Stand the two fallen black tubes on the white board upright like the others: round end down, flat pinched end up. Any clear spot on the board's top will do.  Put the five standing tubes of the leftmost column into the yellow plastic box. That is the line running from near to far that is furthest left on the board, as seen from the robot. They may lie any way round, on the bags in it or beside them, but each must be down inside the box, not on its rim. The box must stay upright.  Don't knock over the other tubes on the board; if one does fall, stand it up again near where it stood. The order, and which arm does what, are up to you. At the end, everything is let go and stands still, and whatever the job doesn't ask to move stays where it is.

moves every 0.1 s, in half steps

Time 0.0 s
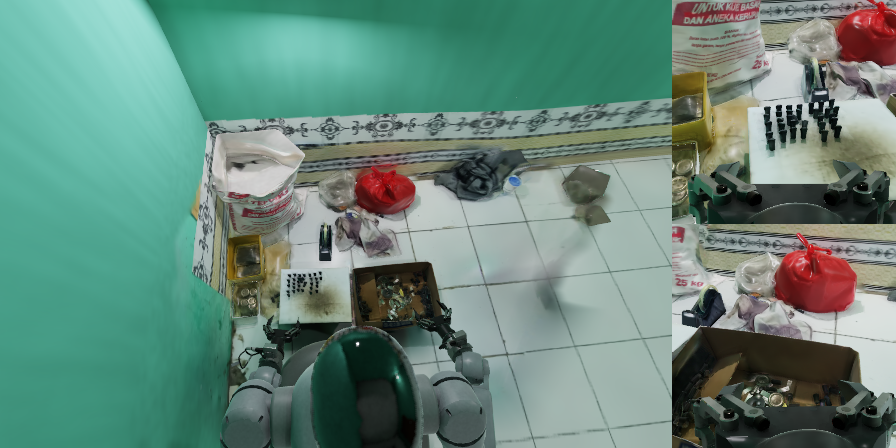C564 R585821323474554580594496533097e586755178 L452828311509562578600497490097e435749168

L491520519498494502500e521528515
L478562564492484505500e570584555
L487588601488478501500e607620597
L504570592492482497500e589594592
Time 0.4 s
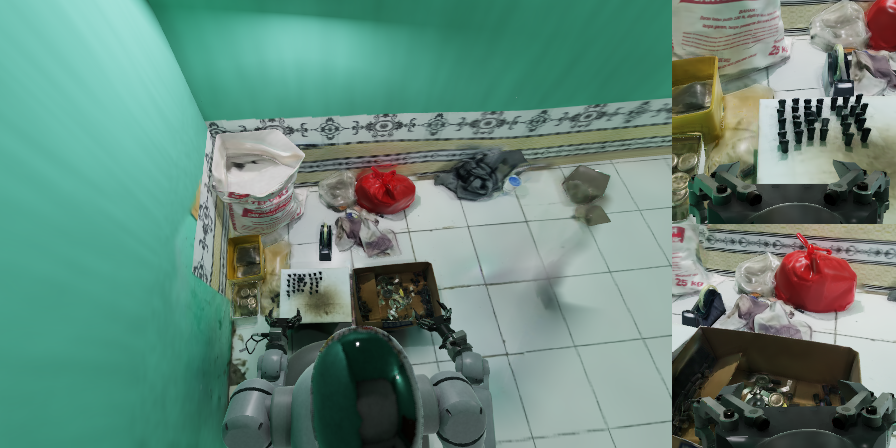C564 R585821323474554580594496533097e586755178 L450840325500566575600499501097e448764179

L505534544496492498500e539540545
L500512506
hold
hold
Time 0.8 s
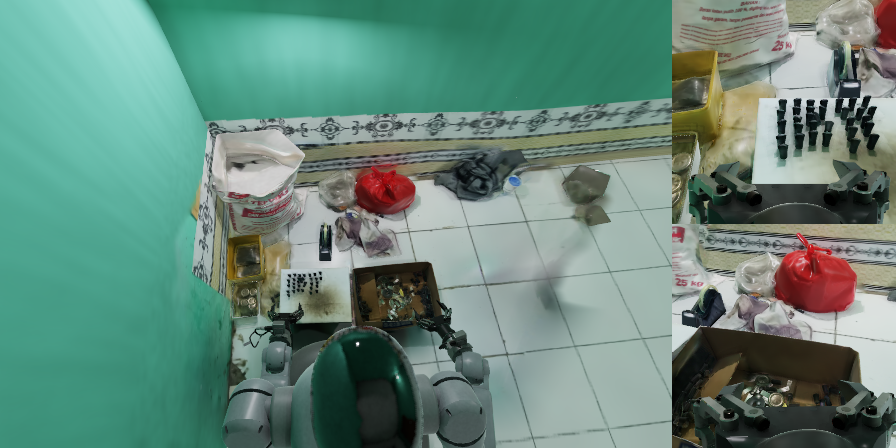C564 R585821323474554580594496533097e586755178 L451843328499567574600498503097e452768184

hold
L496506506500500500460
L497512512500500500460
L497516516500500500460e457510517
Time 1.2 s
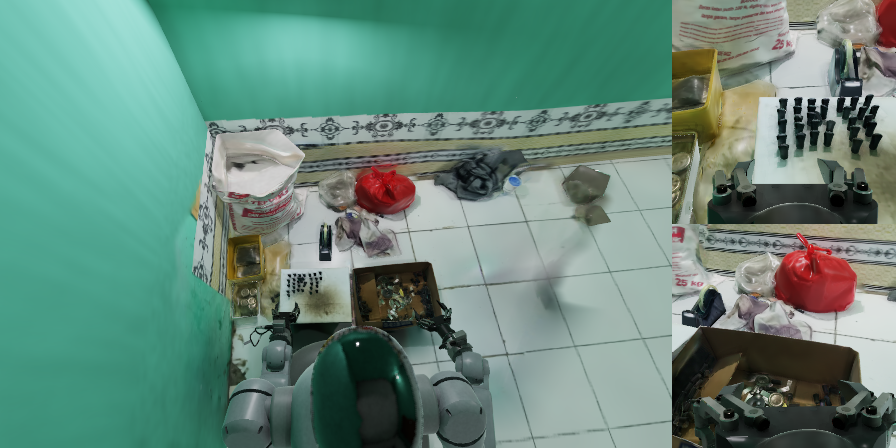C564 R585821323474554580594496533097e586755178 L450844329498568574600498504060e451769186

L497516518502500500460e443508520
L501514518500502502466
L503516516500502500479
L501514518500500500492e459508523
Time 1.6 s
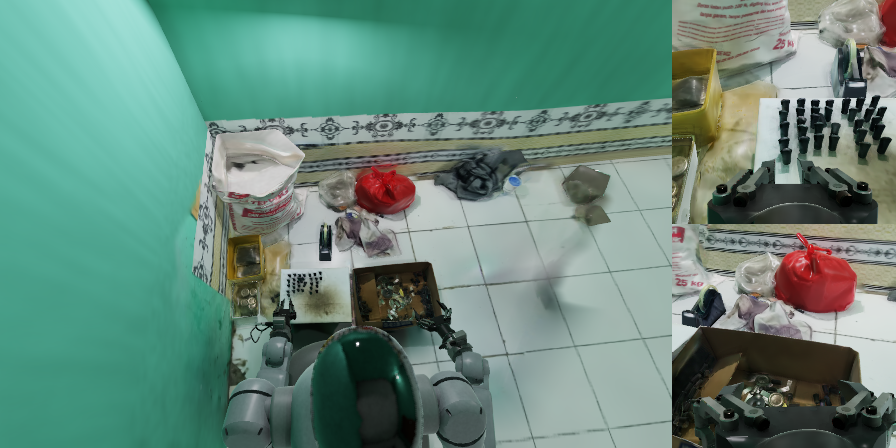C564 R585821323474554580594496533097e586755178 L450847333498567574600499504021e445771190

L501516516e448506526
L504516522
L504520522
L501516518e468506526
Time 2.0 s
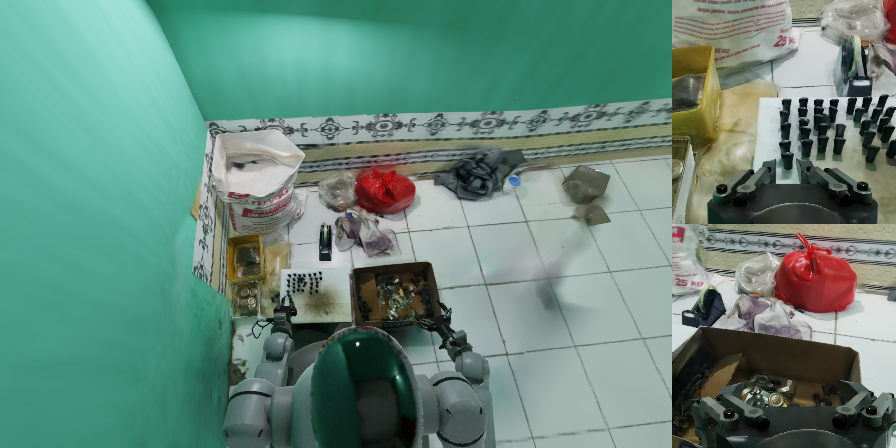C564 R585821323474554580594496533097e586755178 L450851337498568574600499504020e438773195

L501512514e459502523
L501506508500502500488
L504502504502502498488
L502500502502500500493
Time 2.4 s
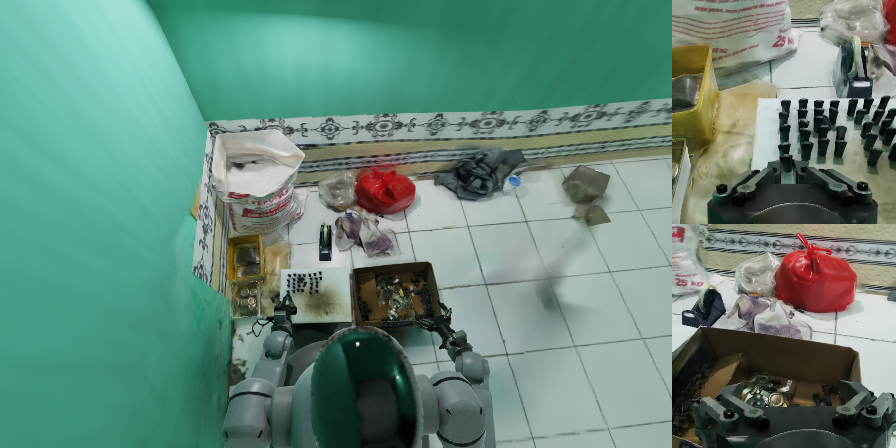C564 R585821323474554580594496533097e586755178 L450852338498567574600498504011e434773197

hold
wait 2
L502494500
L500484500
L494444504
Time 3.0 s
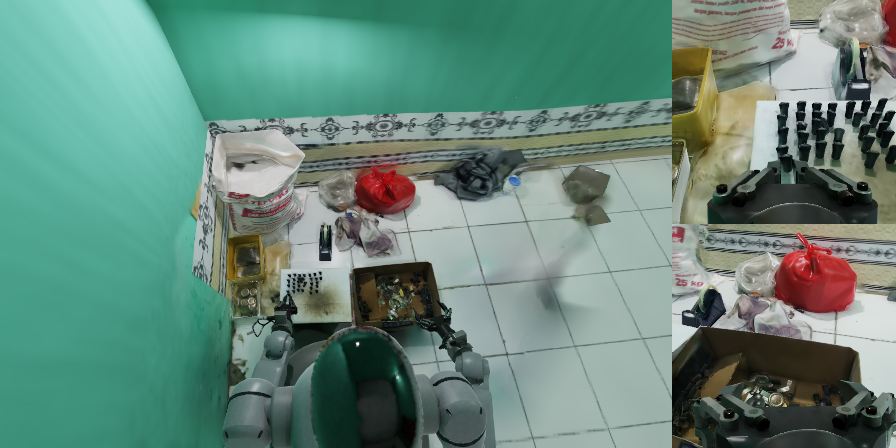C564 R585821323474554580594496533097e586755178 L450851338498567574600498504011e434773197

L486410505e457482493
L487430511e462486499
L498472506
L504500498
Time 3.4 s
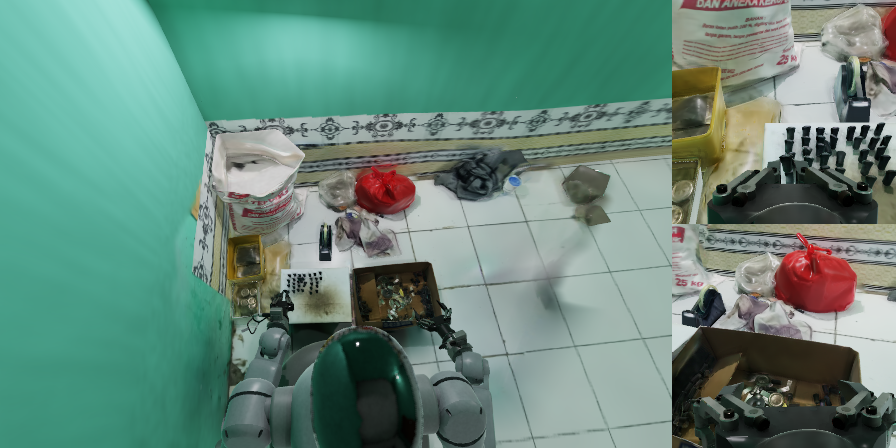C564 R585821323474554580594496533097e586755178 L448839339498567574600499504011e429771197

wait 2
L492504507e500504506
L462512533500498504500e502514526
L417522568501492510500e506530556
L380528595501486512500e512538581
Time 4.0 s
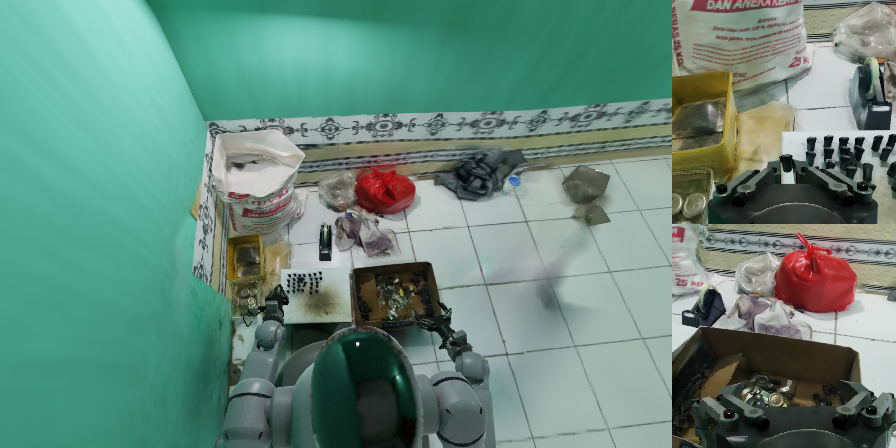C564 R585821323474554580594496533097e586755178 L438842348494567574600502506011e429774204

L359532606501482510500e515540599
L347530611500480506500e516538611
L349526607498478500500e514530621
L364524598498478496500e514520621
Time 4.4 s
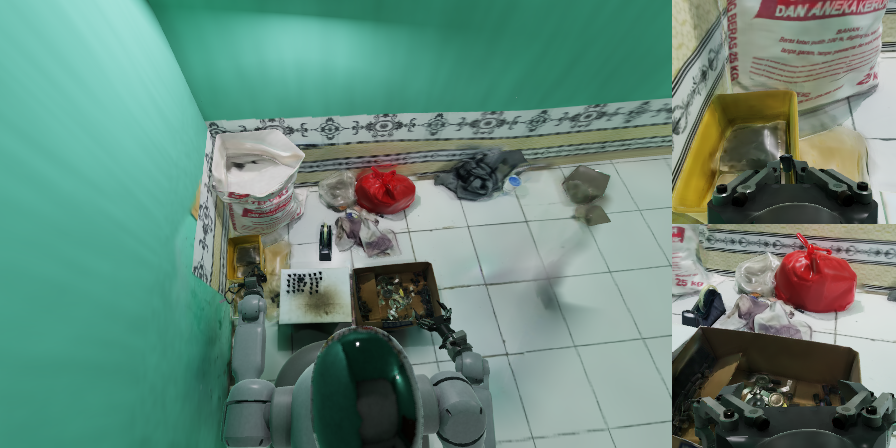C564 R585821323474554580594496533097e586755178 L409847371482566573598505519011e432781226

L390520584497480492500e514512613
L418520566497484488500e513504597
L445516550499488490500e509498576
L470512528499492492500e507498546
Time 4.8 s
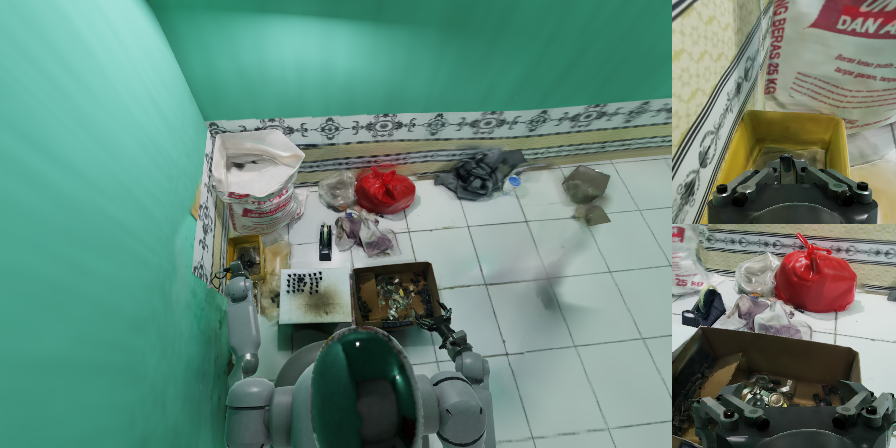C564 R585821323474554580594496533097e586755178 L395849384480568571596499529011e434782244

L489508511e503498520
L494502502
hold
L496498500
L496498500
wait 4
L494518506e499498512
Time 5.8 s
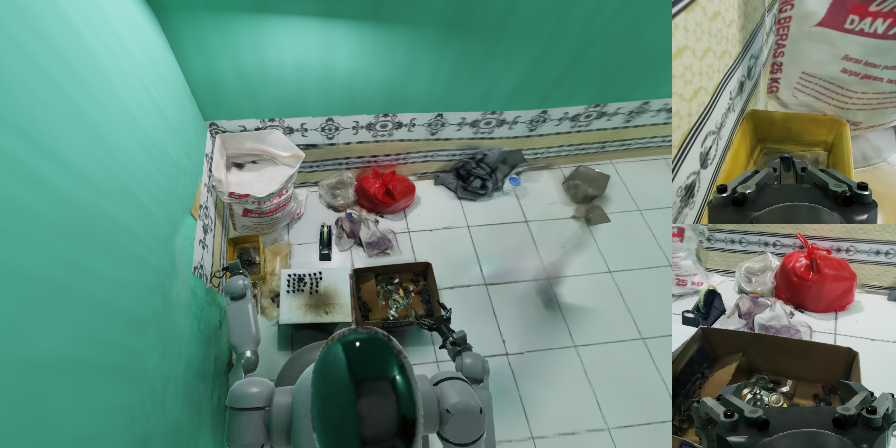C564 R585821323474554580594496533097e586755178 L394851385480568570595498530011e435782247

L483558515e494494534
L477590516e491490551
L484584503e493490543
L496548494e497496520
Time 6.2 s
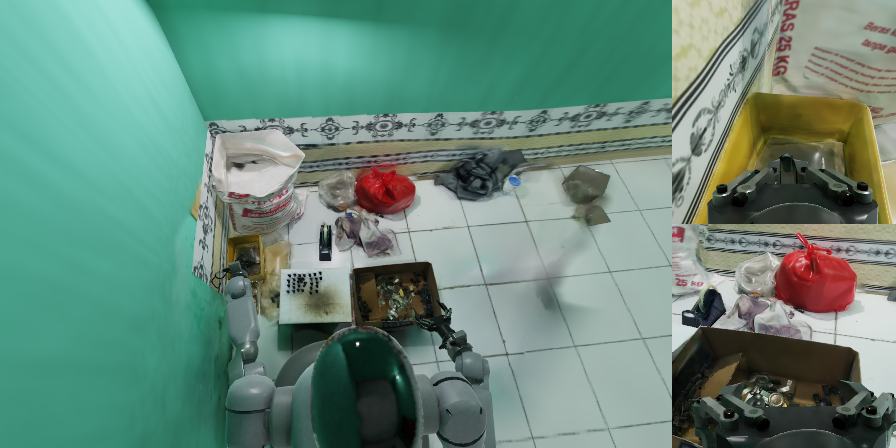C564 R585821323474554580594496533097e586755178 L390863388480568570595497530011e434781254

L500514496
hold
hold
hold
L500498502500500502509
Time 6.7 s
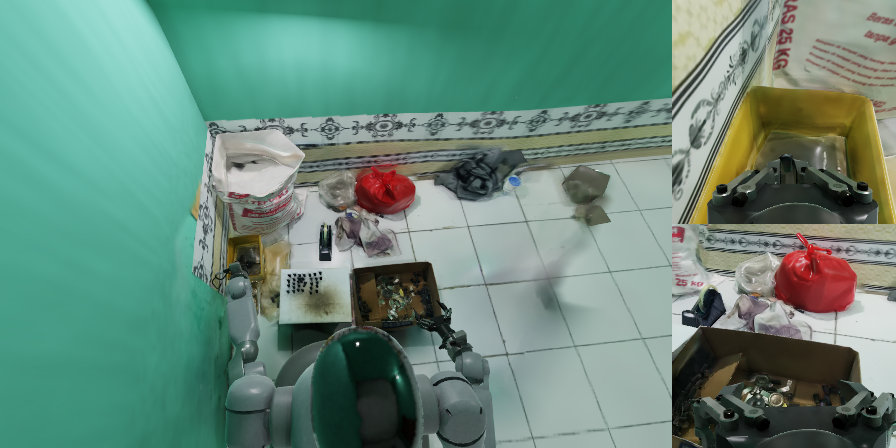C564 R585821323474554580594496533097e586755178 L390864387480568570595498530011e434780254

L500496502500500502509
L508462497500500500507
L514430493
L521410489e490506449
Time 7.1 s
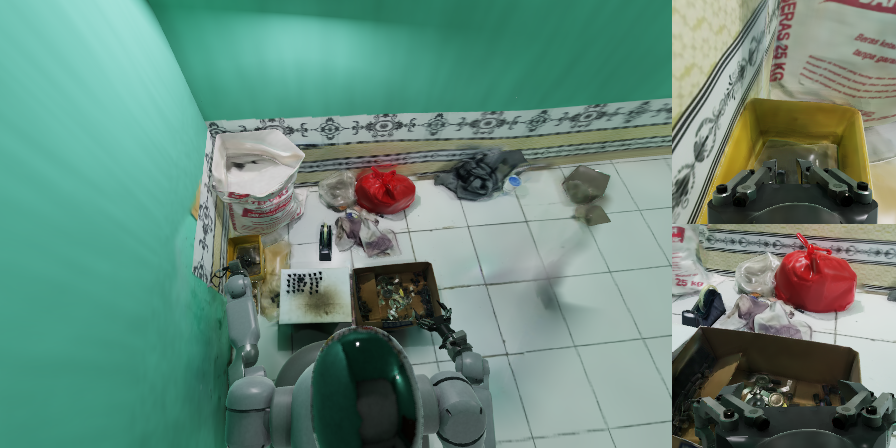C564 R585821323474554580594496533097e586755178 L392856386480569569595498530020e434781250

L529406484e490504445
L523442488
L510476499
L502502496
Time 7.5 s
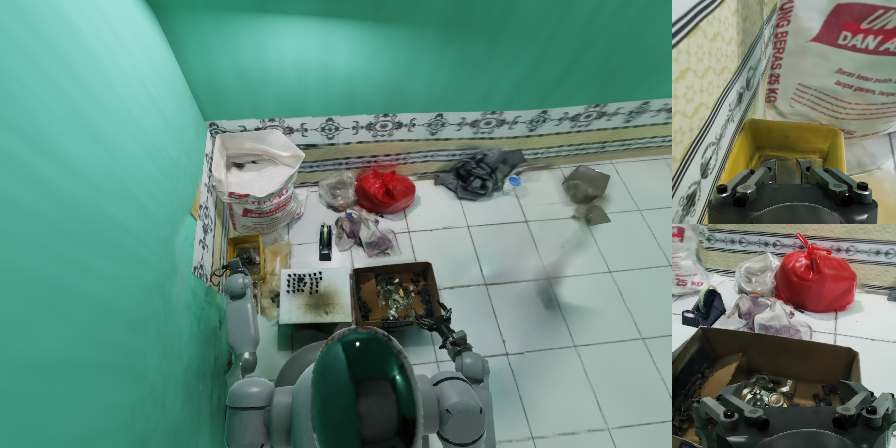C564 R585821323474554580594496533097e586755178 L395845385479568571595498530020e433782244

L502508494
L502506496
L502504496
hold
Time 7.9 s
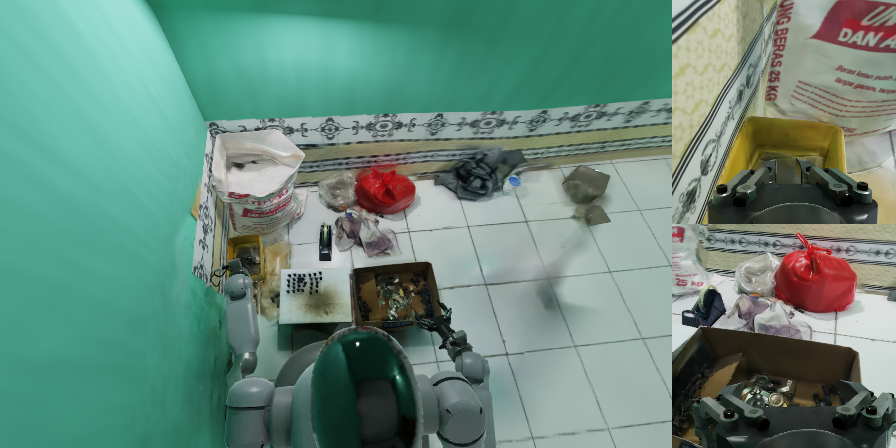C564 R585821323474554580594496533097e586755178 L395846385479568570595498530020e433782244

hold
hold
hold
L513504491500504502500e503502488
L552516462498510502500e515506455
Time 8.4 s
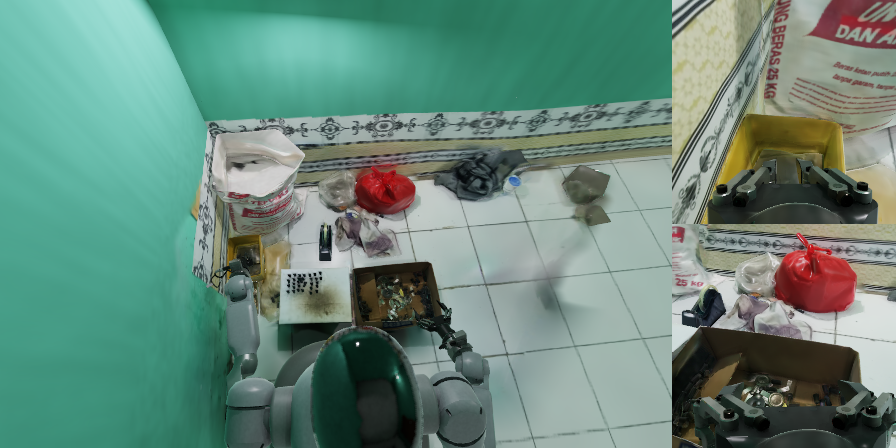C564 R585821323474554580594496533097e586755178 L397847382480568570596499528020e434782240

L599528423498516504500e530508410
L639526390500522504500e543504373
L659512369500524502500e550490350
L659486361502524498500e553474344
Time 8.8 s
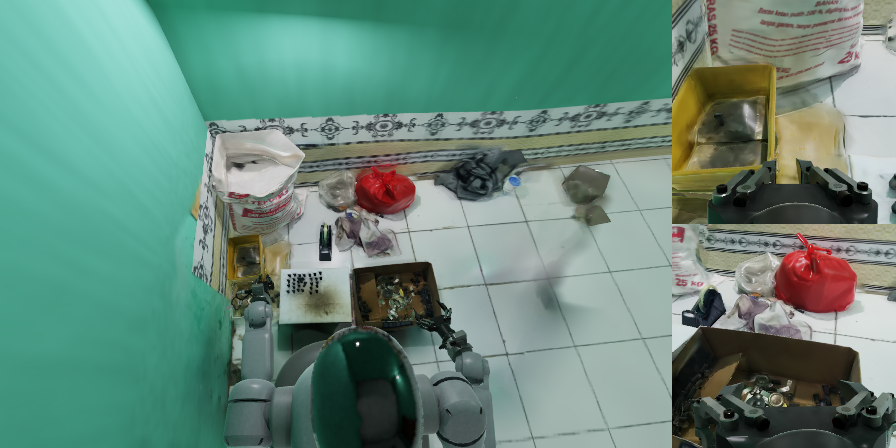C564 R585821323474554580594496533097e586755178 L426853358489569571599501513020e443781216

L647462366506520496500e552458350
L620448381506514496500e545450369
L590448410504510498500e535452399
L551458450504506498500e522468440
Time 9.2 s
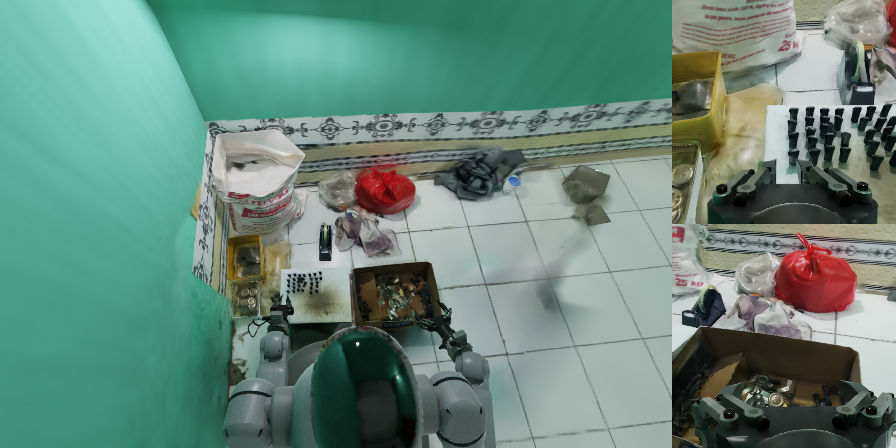C564 R585821323474554580594496533097e586755178 L448845335498568573600498504020e451773192

L519478483e508486477
L502490500
L498496502
hold
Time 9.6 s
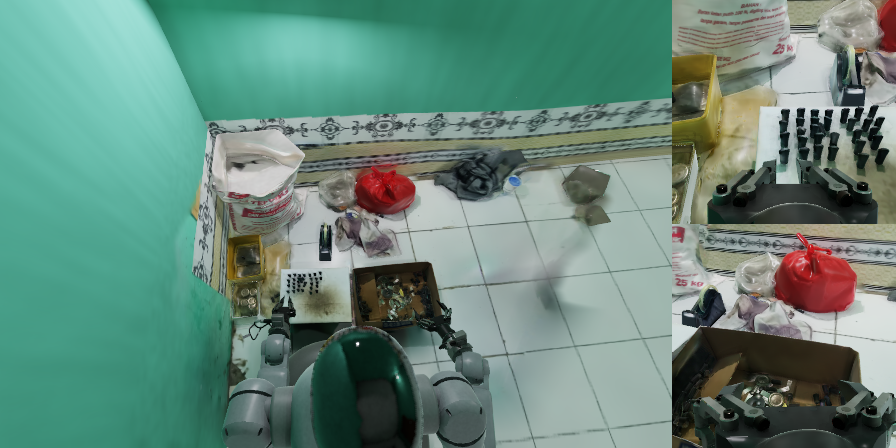C564 R585821323474554580594496533097e586755178 L450843334499568574600498503020e452772190

hold
L497520516
L498540530
L498542532e461520539
L500534528e448514536
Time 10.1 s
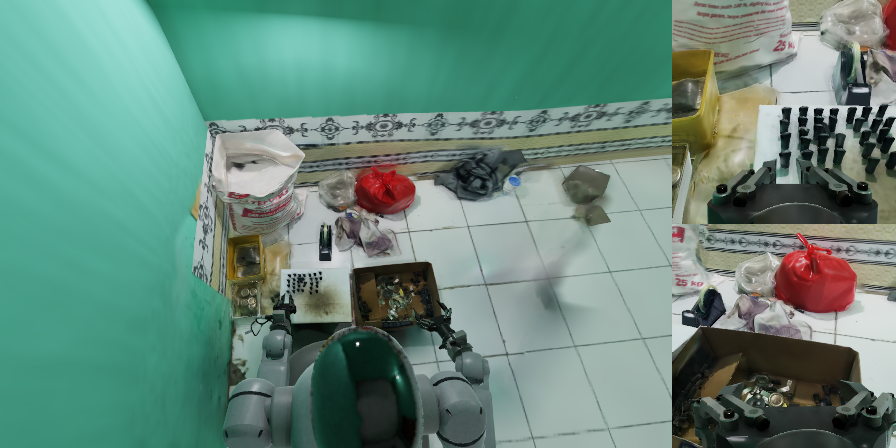C564 R585821323474554580594496533097e586755178 L449849339499567574600498504020e448774195

L498522522
L501516516
L501508508500500500488e473502512
L500502504500500500488e472500506
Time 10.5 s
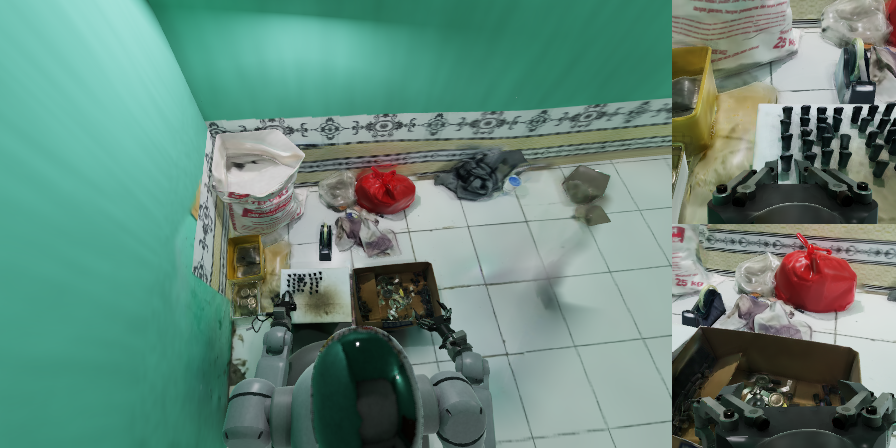C564 R585821323474554580594496533097e586755178 L449852341499568574600498504014e443776199

L500500504500502502493
hold
hold
hold
L500492502
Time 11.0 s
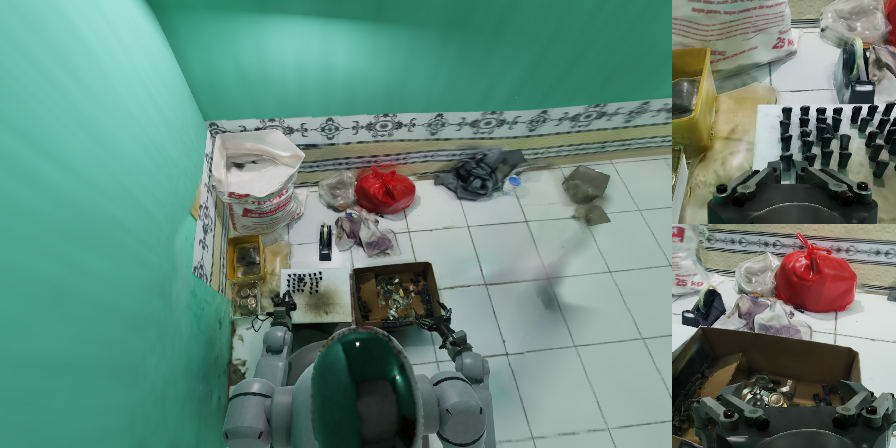C564 R585821323474554580594496533097e586755178 L449852342499568574600498503011e441775199

L500484500
L494444502e458488495
L486412505e441484492
L493432509
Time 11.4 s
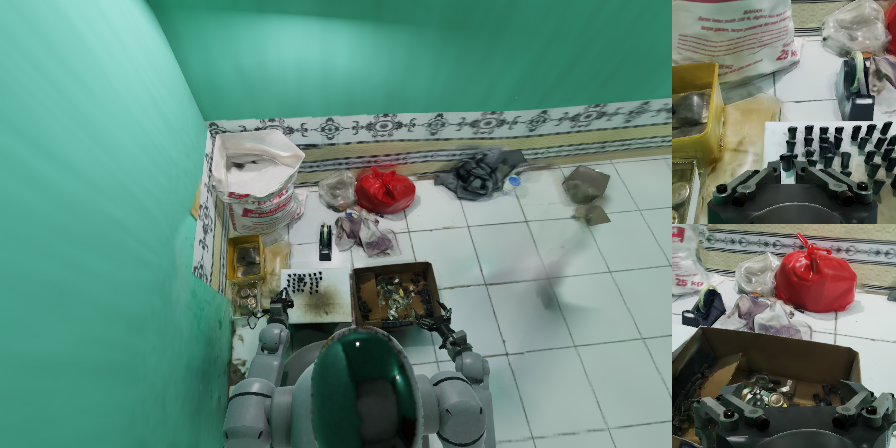C564 R585821323474554580594496533097e586755178 L447841343499568574600498503011e435774198

L502474504
L500502496
hold
hold
L489506509500498500500e503504508
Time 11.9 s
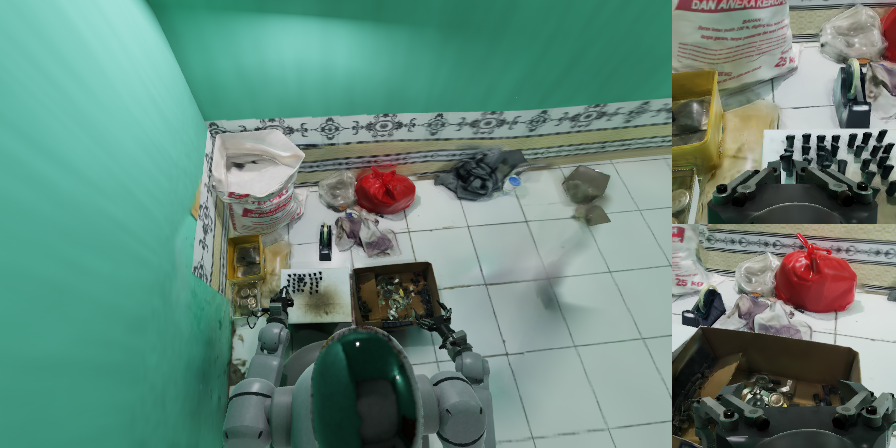C564 R585821323474554580594496533097e586755178 L447840343499567574600498503011e435774200

L454518537500494504500e502516534
L411532576500488506500e503532572
L377538607501482508500e503538604
L358540618498478506500e505536626
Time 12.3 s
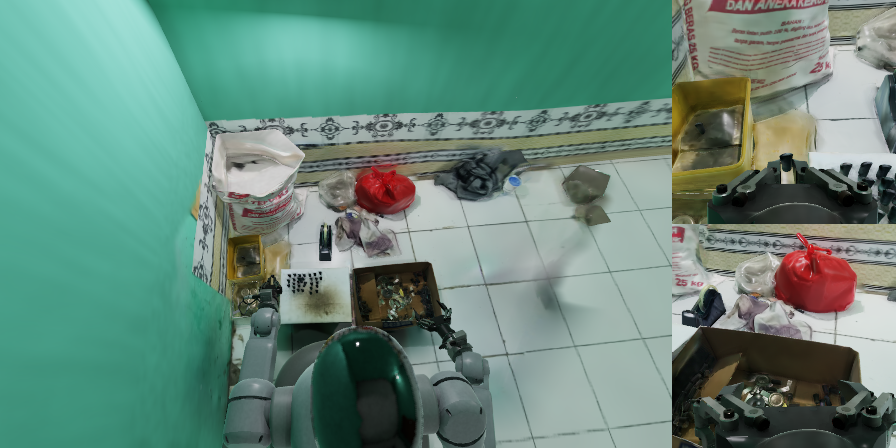C564 R585821323474554580594496533097e586755178 L432844357491567574599502510011e435779211

L358534620498476500500e505528636
L368528613498476496500e503516636
L392520596498480494500e504506622
L423514572499484492500e505498596
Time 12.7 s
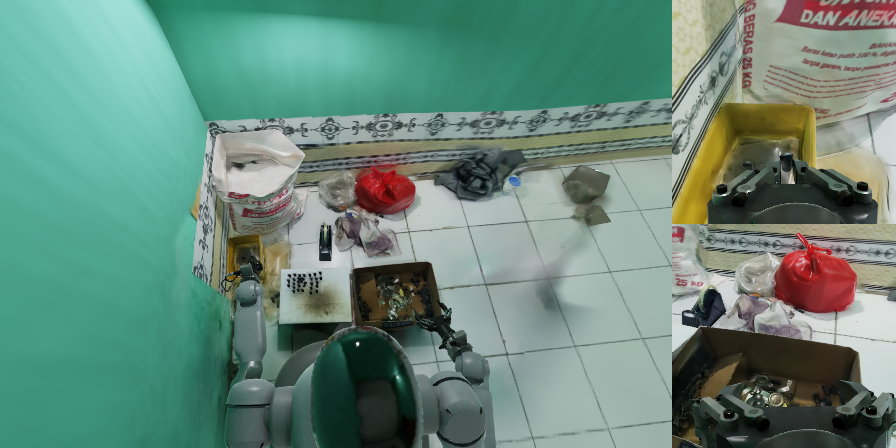C564 R585821323474554580594496533097e586755178 L406849380480567571597501525011e436783238

L457510541499490492500e502496558
L485508515e502498524
L498504502
L500502502
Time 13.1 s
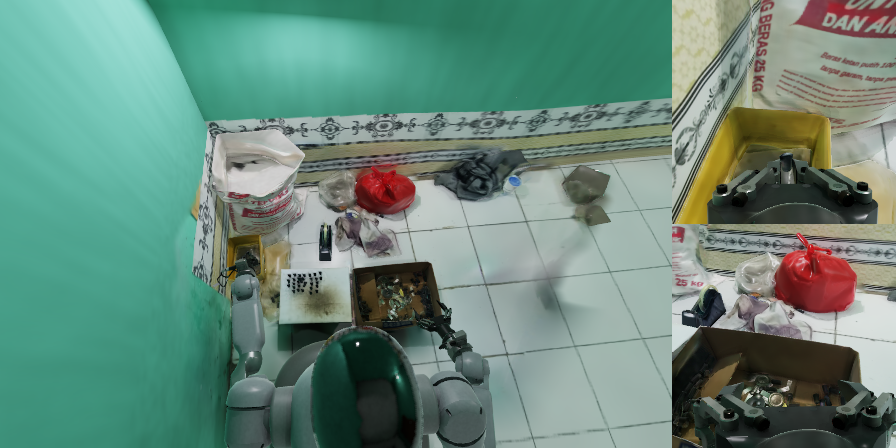C564 R585821323474554580594496533097e586755178 L401850385480568570595498530011e436782245

hold
hold
L500496504
hold
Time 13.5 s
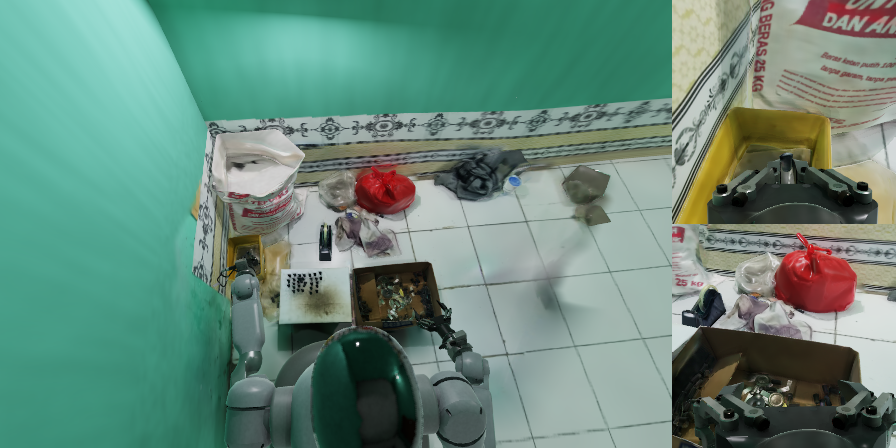C564 R585821323474554580594496533097e586755178 L401850386480568570595498530011e436782246

hold
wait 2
L494518504e499498510
L483558513e498496532
L477592514e495492548
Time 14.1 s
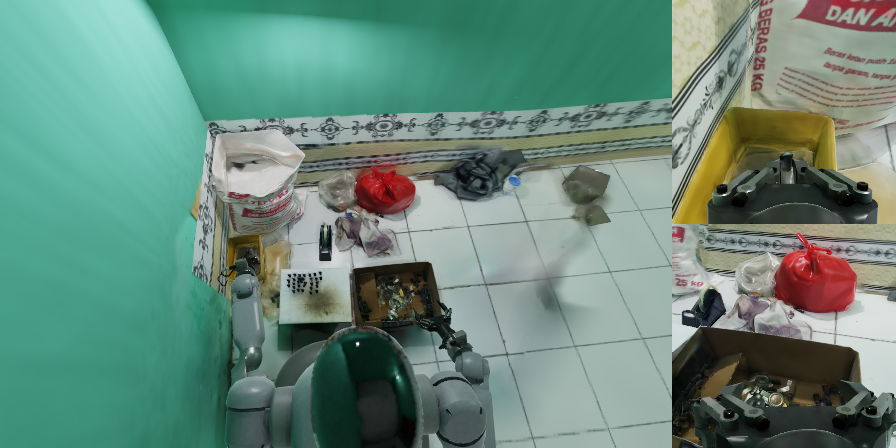C564 R585821323474554580594496533097e586755178 L399856389480567571596498529011e436782249

L482586503e495492540
L492548495e495496518
L498514496
hold
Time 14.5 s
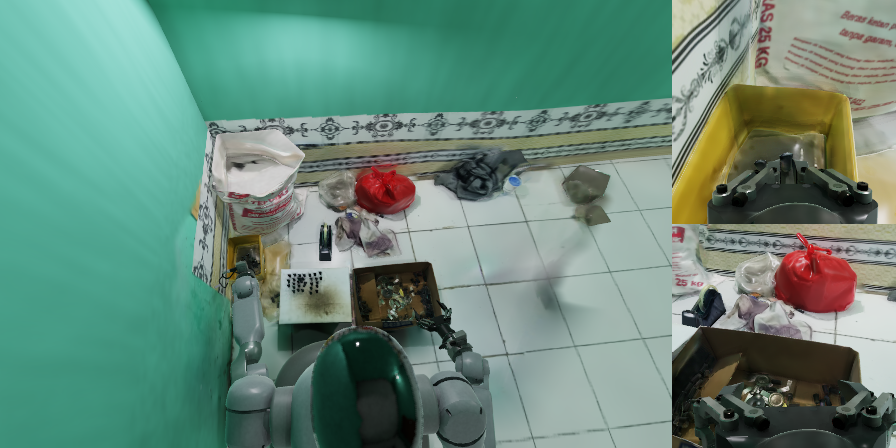C564 R585821323474554580594496533097e586755178 L397864388480568570595498530011e435781253

hold
hold
hold
L500496502500500502509
L500496500500500502509
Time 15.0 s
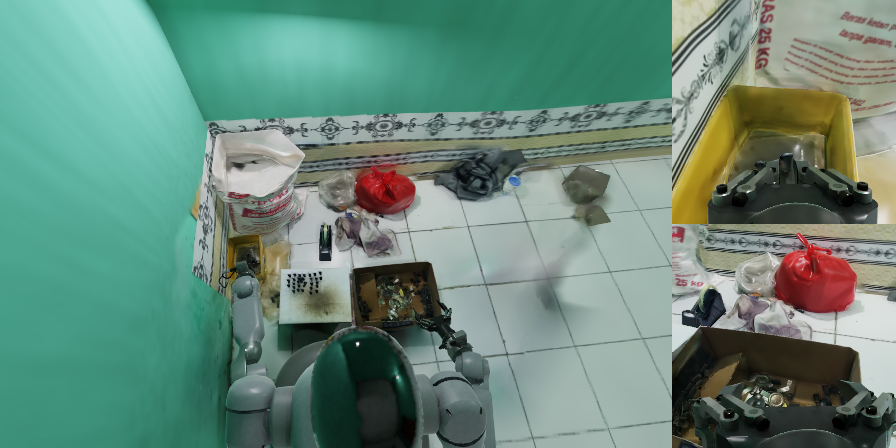C564 R585821323474554580594496533097e586755178 L397864389479568570595498530015e435781253

L506462496500500500507
L511432491
L521410489e487504451
L533406484e484502449
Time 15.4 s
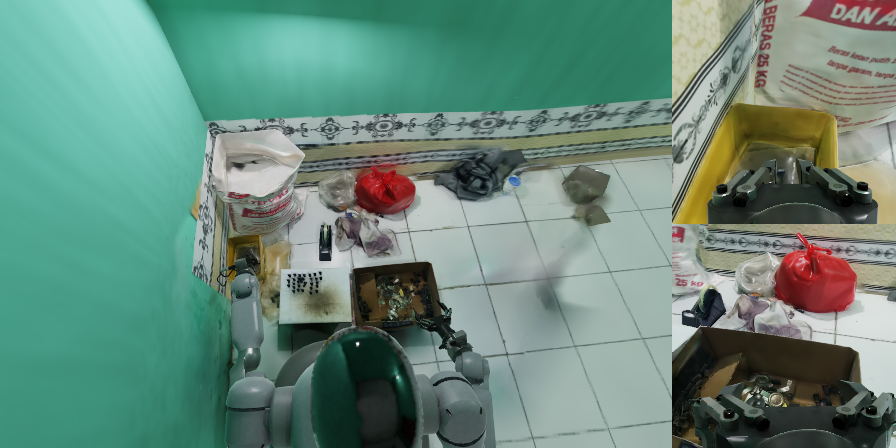C564 R585821323474554580594496533097e586755178 L400851386479569569595498531020e434782247

L523442488
L512476499
L500502496
L500506496
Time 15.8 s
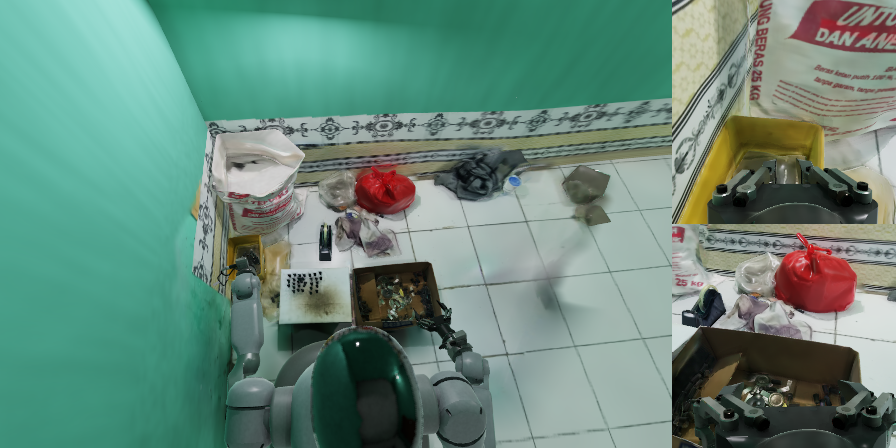C564 R585821323474554580594496533097e586755178 L402846386480568570595498530020e434782244

L500504496
L500504496
L500504496
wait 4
L506500500500502500500e502500496
L522498494504508500500e507502485
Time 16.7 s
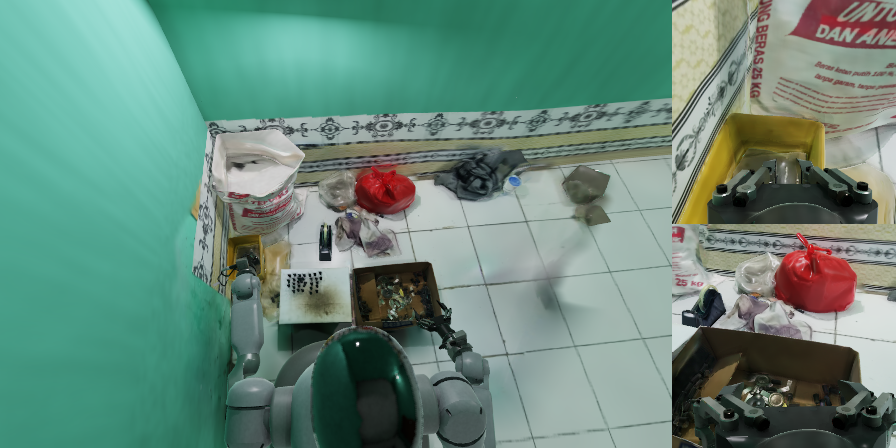C564 R585821323474554580594496533097e586755178 L403846385480568571596498528020e434782242

L543494489506516498500e516506471
L559492478508520497500e525508458
L568486471512524499500e530508448
L579488456510530499500e536506437
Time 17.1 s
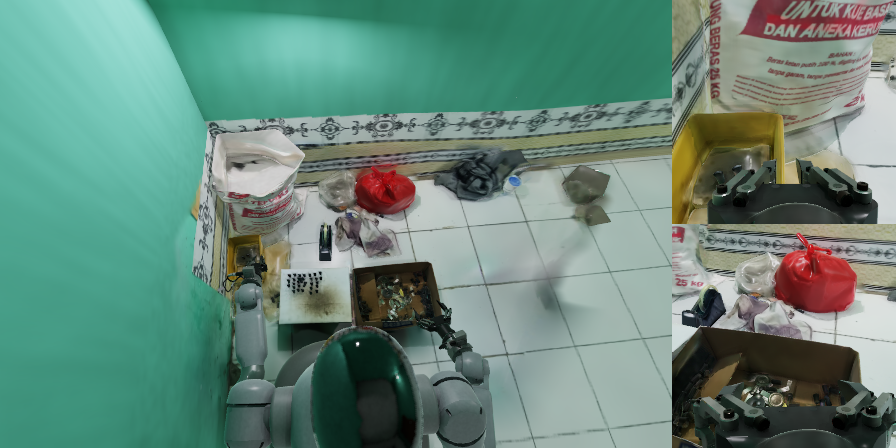C564 R585821323474554580594496533097e586755178 L415845381492564576599496514020e438783235

L582488442508534499500e537502433
L581486430506534500500e539498429
L578490416502534502500e539494427
L572494409500534502500e539490429
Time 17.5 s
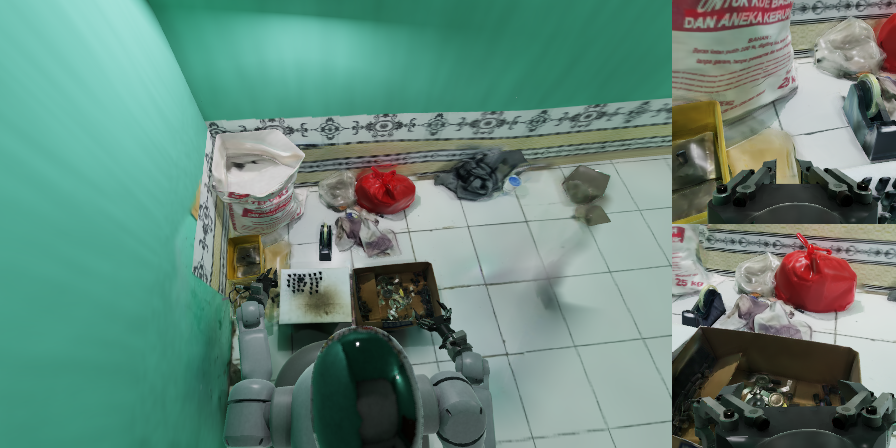C564 R585821323474554580594496533097e586755178 L435845363515563577599497484020e447783219

L562498406496530502500e536488435
L548502408494526504500e532486442
L539500421494524504500e529486454
L526500436494516502500e522490466
